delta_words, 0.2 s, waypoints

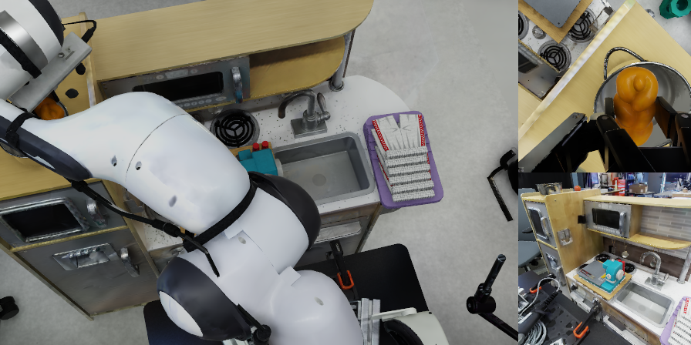R -366 893 540, 2 100 1, -58 2 -81, 40. Camera 1462, 0 91 42, 100 0 0

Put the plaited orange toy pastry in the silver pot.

R left 43 down 15 away 3 tipnear 1 cw 3 tipleft 1 close 40
